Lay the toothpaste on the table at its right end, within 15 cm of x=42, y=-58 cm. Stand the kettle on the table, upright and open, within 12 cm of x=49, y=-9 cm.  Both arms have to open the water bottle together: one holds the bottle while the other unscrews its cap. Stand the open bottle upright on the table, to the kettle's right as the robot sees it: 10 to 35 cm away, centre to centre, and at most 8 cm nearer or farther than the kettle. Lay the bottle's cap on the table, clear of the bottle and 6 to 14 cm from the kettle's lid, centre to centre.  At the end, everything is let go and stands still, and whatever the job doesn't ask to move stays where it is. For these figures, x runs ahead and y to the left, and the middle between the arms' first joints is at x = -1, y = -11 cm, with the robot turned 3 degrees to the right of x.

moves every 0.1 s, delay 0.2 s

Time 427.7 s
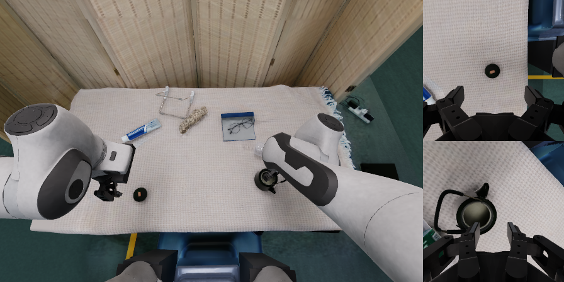C566 R557685295479597485422474443040e557551214 L433645285499600496493496400085e428557170

R490552491499496501500
R491547493499496501500
R491540495499497500500
R493528497500497500500
R495517499500497500500
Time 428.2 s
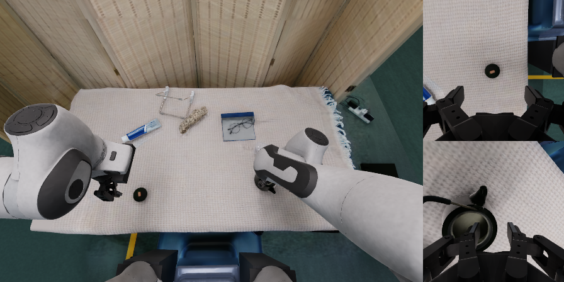C566 R554700292479596484422474443040e557553222 L433645285499600496493496400085e428557170

R496509499500497501500
R497505500501497501500
R497504500501497501500
R498504500501497500500
R498505500500497500460
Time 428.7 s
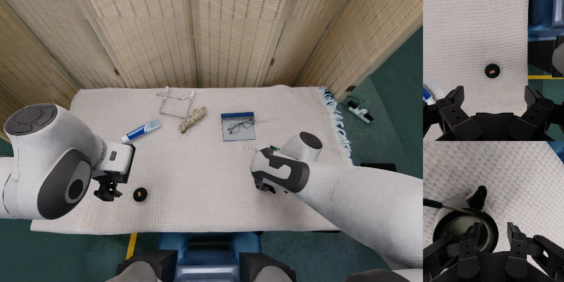C566 R553704292479596484423473443040e558554227 L433645285499600496493496400085e428557170

R499505499500498500460
R500504499500499500463
R501503499500500500478
R502503499500500500484
R502503499500500500484
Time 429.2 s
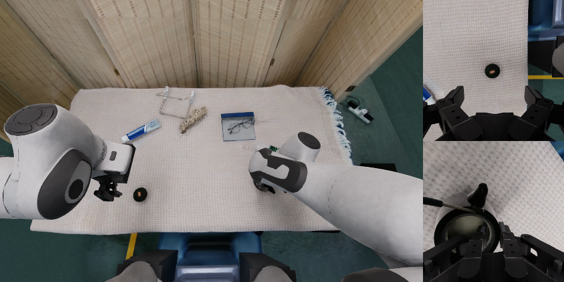C566 R552704292479596484424474440016e557554227 L433645285499600496493496400085e428557170

R502503499500500500484
R502503499
R502503499
R502503499
R502503499
R502493499
R502483499
R502470499
R502458499
R501459499
R502464499
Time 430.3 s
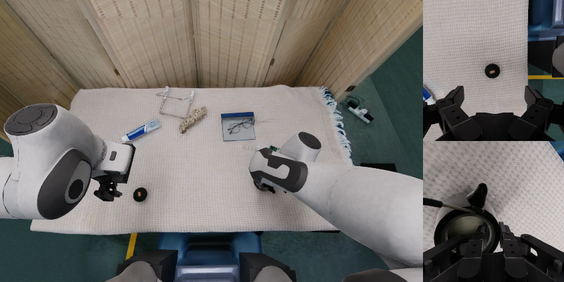C566 R553704292479596484424473441016e557554226 L433645285499600496493496400085e428557170

R502472498
R503480496
R503485495
R503486495
R503486496
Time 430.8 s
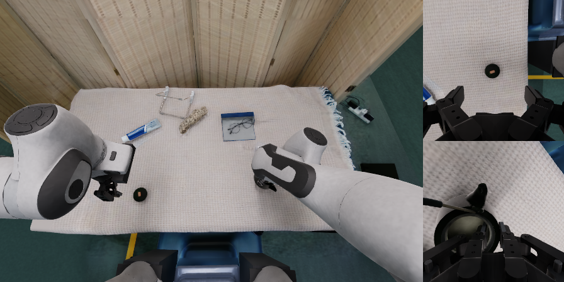C566 R552697293477596485425473440016e557552221 L433645285499600496493496400085e428557170

R502488498
R501492499
R501497499
R501502498
R501504498
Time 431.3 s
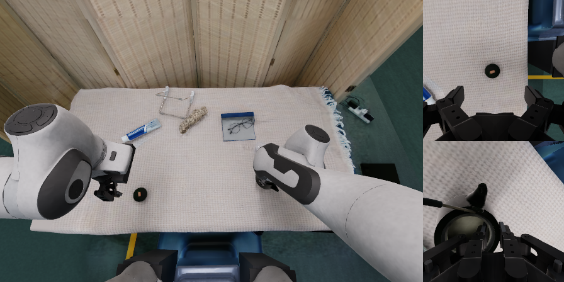C566 R553693292479596484424474440016e556551217 L433645285499600496493496400085e428557170

R501504500
R501503502
R501502503
R501502503
R501502503
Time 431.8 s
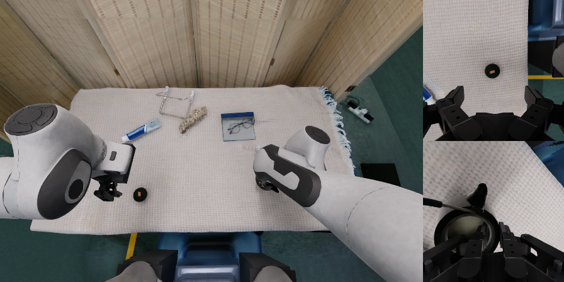C566 R553693291479596484424474441016e556551216 L433645285499600496493496400085e428557170

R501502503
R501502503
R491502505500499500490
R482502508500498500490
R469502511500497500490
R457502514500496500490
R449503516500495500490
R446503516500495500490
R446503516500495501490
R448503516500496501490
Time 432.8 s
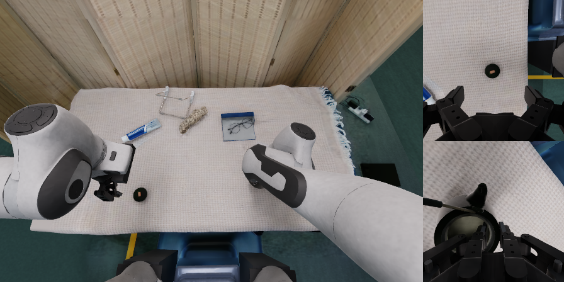C566 R543693293481597483427474437016e554552218 L433645285499600496493496400085e428557170

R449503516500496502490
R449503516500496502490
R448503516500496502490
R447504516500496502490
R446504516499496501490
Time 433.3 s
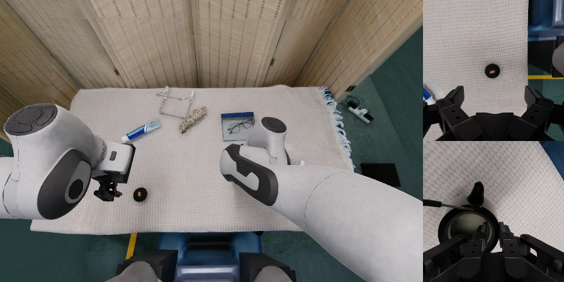C566 R526693297482597482431475432015e551553222 L433645285499600496493496400085e428557170

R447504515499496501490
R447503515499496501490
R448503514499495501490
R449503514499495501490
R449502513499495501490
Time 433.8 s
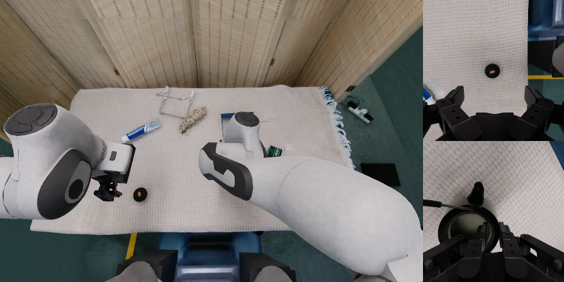C566 R509693302483597481435475429015e548555228 L433645285499600496493496400085e428557170

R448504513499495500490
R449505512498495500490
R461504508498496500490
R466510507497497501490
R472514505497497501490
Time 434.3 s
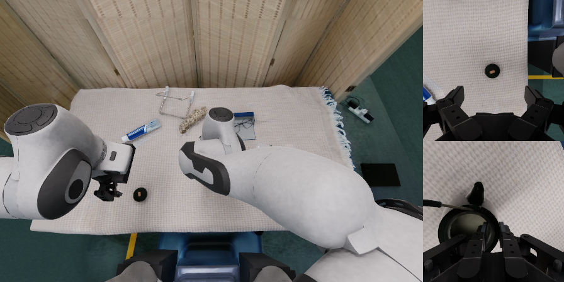C566 R493694306484597482439476424015e544559235 L433645285499600496493496400085e428557170

R474516504497497500490
R478513503498498500490
R482513502
R486513501
R489512501
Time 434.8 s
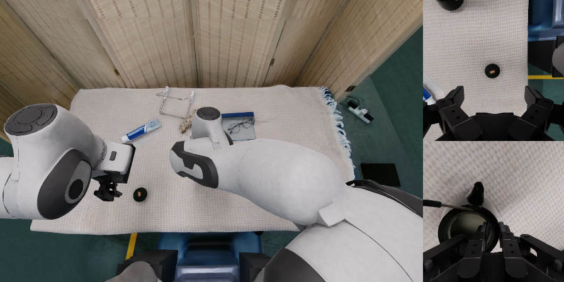C566 R485698308484597480442474423015e541563241 L433645285499600496493496400085e428557170

R490512501
R489512502
R489511502
R489511502
R490513501
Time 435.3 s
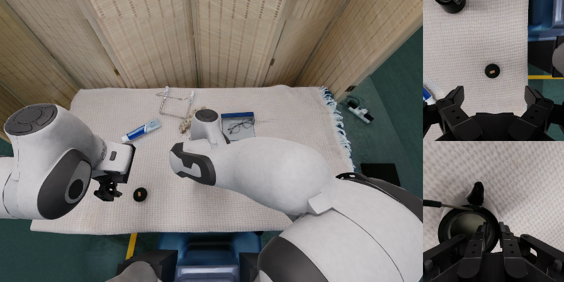C566 R485702308484596479442474423015e540565244 L433645285499600496493496400085e428557170

R490513501
R490513501
R491513501
R491513501
R491513501500499501525
R491512501500499501524
R492511501500499501524
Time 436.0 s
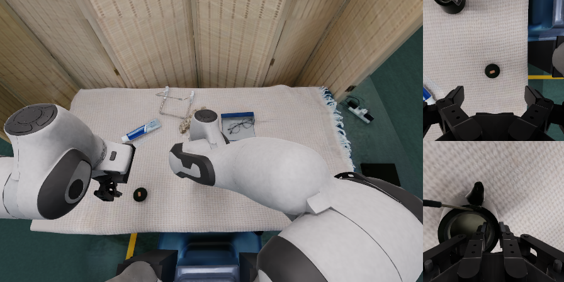C566 R484702308484597479441474423015e540565244 L433645285499600496493496400085e428557170

R493509500499499500514
R495504500
R498499500
R501496501
R503495500
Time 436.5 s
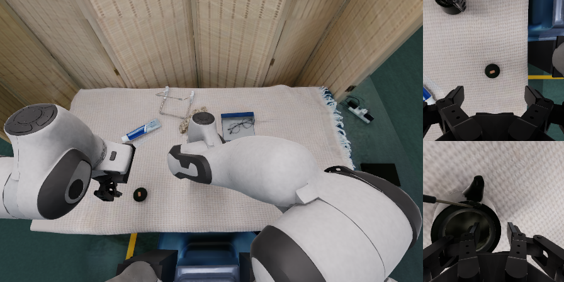C566 R482706308484596479442473423039e538567247 L433645285499600496493496400085e428557170

R504495498
R504496497
R503496496
R503496496
R502496496
R502496497
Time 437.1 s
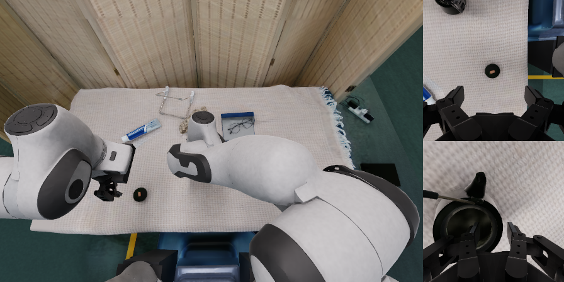C566 R481706309484596479442473423039e538568247 L433645285499600496493496400085e428557170

R501497497
R501499498
R501501498
R501502498
R501502498
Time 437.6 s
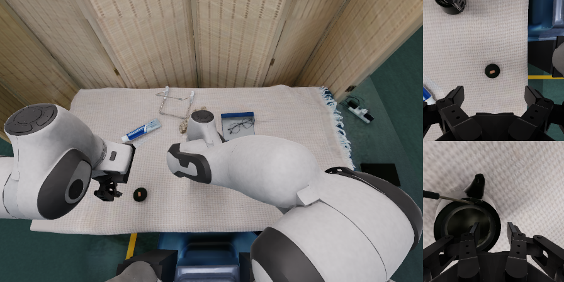C566 R482705309484596479442473423039e538567246 L433645285499600496493496400085e428557170

hold
hold
hold
hold
hold
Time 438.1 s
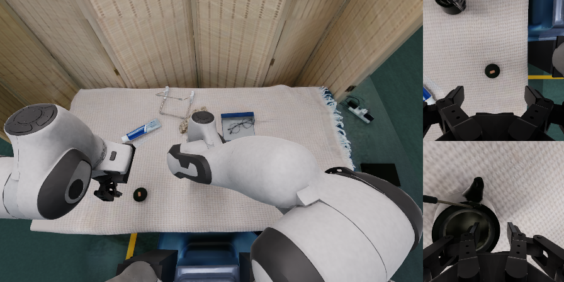C566 R482705308485596478442473423039e538567246 L433645285499600496493496400085e428557170

R501489504
R503479506
R507459510501500501540
R511441512501500501540
R521438513502499501540
R530442513503498502531
R539462510504497503518
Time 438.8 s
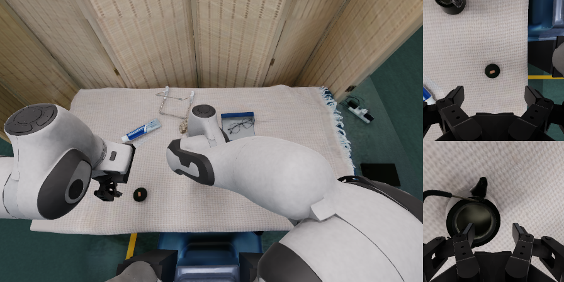C566 R484695311485597481442476422061e540563241 L433645285499600496493496400085e428557170

R546481505504496503506
R549497501503496503500
R549504499503496504500
R547506501504496504500
R546505502505496505500
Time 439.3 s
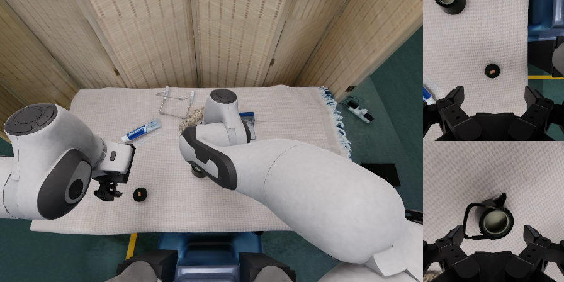C566 R499682315485598486444480420085e545557231 L433645285499600496493496400085e428557170

R545503502506497505500
R545501503506497505500
R545500503506497505500
R545500503506496505500
R545501503506496505500
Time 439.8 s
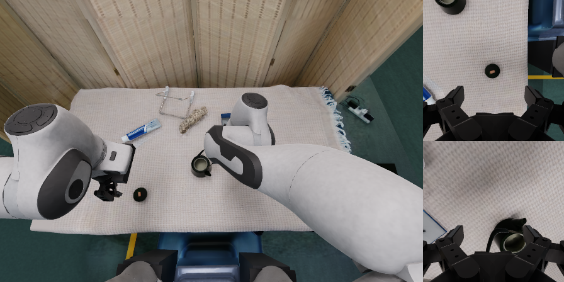C566 R517684317484598491447484417085e550555228 L433645285499600496493496400085e428557170

R545502504506496504500
R545502504507497504500
R545502504507497504500
R545502504507497504500
R545502504506496504500
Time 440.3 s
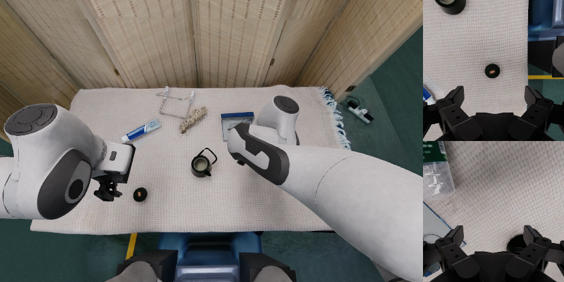C566 R535684318481598497451488414085e553554225 L433645285499600496493496400085e428557170

R546501505506496504500
R546501506507496505500
R546502506507497505500
R546503506507497504500
R546504506507497504500
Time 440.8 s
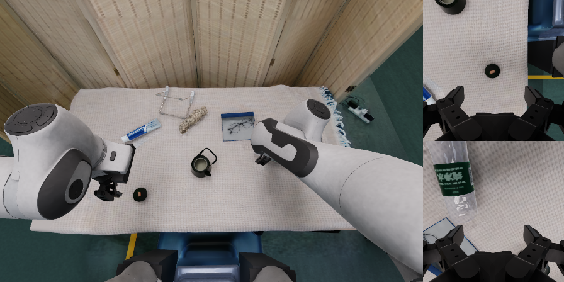C566 R553685320478598502454492412085e557553224 L433645285499600496493496400085e428557170

R543504507506497504500
R531505507505497503500
R527505509504497503500
R522506510504497503500
R521506511504497503500
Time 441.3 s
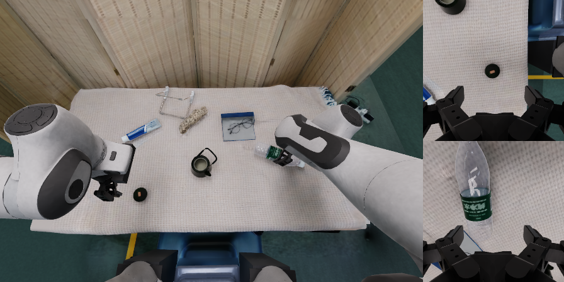C566 R570684319475597508456496410085e560553224 L433645285499600496493496400085e428557170

R520507512503498503500
R517507512503498503500
R515508513502498503500
R513508513502498503500
R512508513502498503500
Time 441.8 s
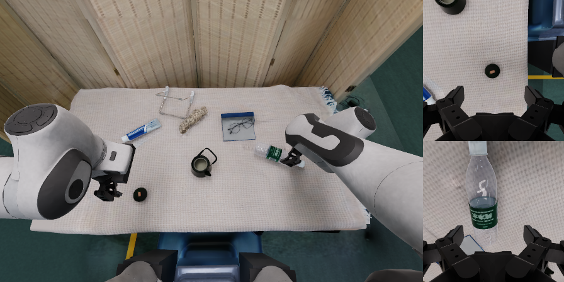C566 R576684319475596511458499409085e562553224 L433645285499600496493496400085e428557170

R512508512502498503500
R512508512502498504500
R511508511502498503500
R508508511501499503500
R505507511501499503500
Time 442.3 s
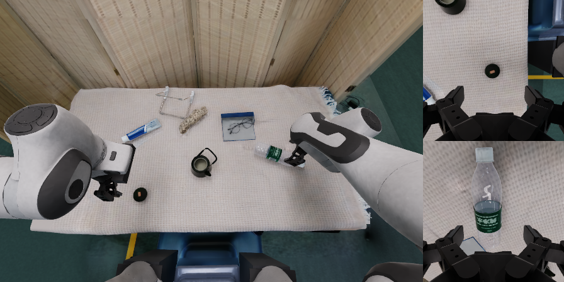C566 R580684320474596512458500409085e563554225 L433645285499600496493496400085e428557170

R503507511501499503500
R503507511501499503500
R503507510501498503500
R503507509500499503500
R502506506
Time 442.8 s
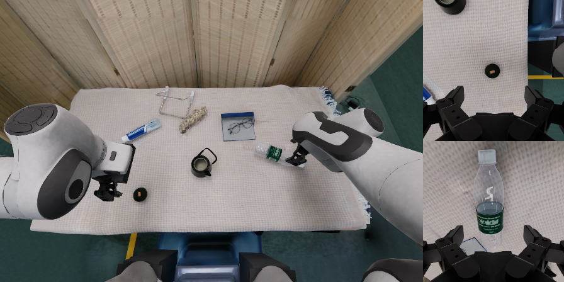C566 R581685321473596513458501409085e563554226 L433645285499600496493496400085e428557170

R499503504
R497500502
R496497500
R497496498
R499496497
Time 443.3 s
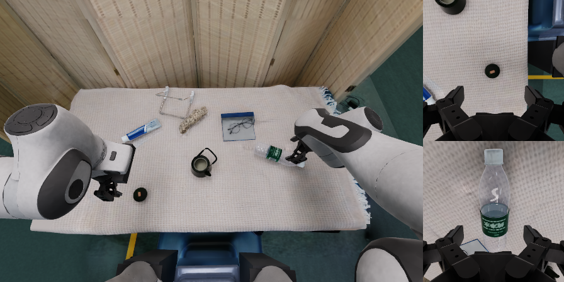C566 R582687323471595512459499409085e565556229 L433645285499600496493496400085e428557170

R500497497
R500497497
R500497497
R499497497
R499497497
R499497497
R499499497
R499500497
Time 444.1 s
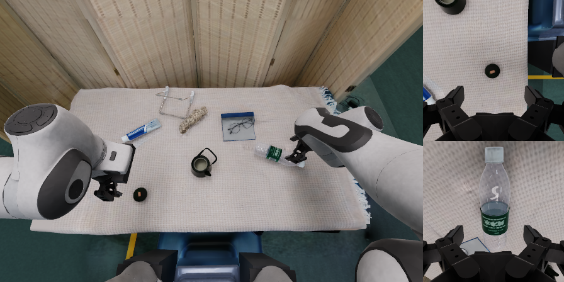C566 R582686324471595512459499409085e565556229 L433645285499600496493496400085e428557170

R499501497
R500501498
hold
hold
hold
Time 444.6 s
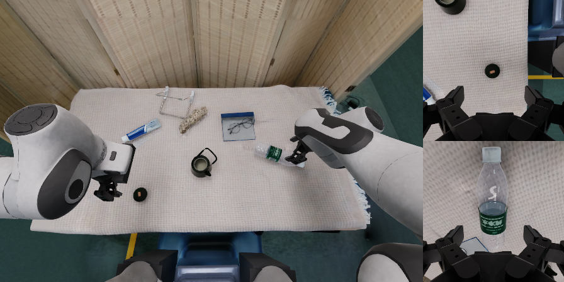C566 R581686323471595512459499409085e564556229 L433645285499600496493496400085e428557170

hold
R497513503
R493525505
R489539507
R487550510500499499500
R486558512
R487561513500497498500
R489556514501497498500
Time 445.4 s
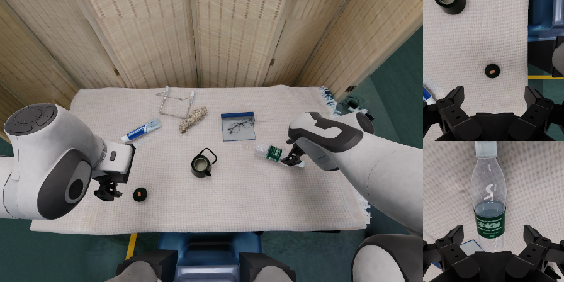C566 R578693322470595513458499409085e565557232 L433645285499600496493496400085e428557170

R490549516
R495534516
R498522515
R501513514
R501508513
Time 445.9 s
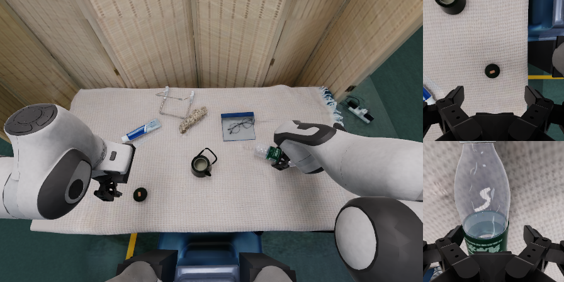C566 R573708323471595511459498409085e566563242 L433645285499600496493496400085e428557170

R501508512
R501508511
R500509509501499499460
R500509507500499500460
R500507504500500500460
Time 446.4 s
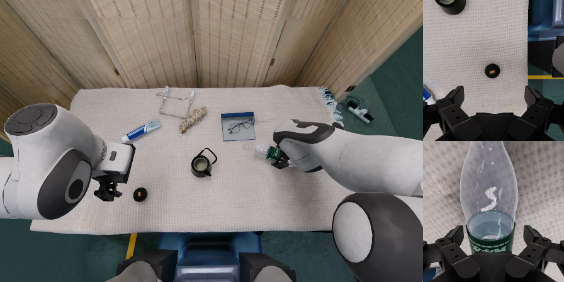C566 R574709325471595513460500409083e567564244 L433645285499600496493496400085e428557170

R501503502500500500460
R501501500499500500460
R501502498499500500460
R501502498499500500460
R501502498
